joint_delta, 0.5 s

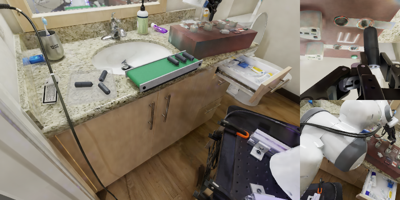R joints -50 41 2 -77 -54 122 99, 682 418 156, 61 -35 -71, 50 87 1, 22. Camera -309 314 354, 65 30 -70, 45 -89 4

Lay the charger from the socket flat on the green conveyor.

R452296550247524659354479
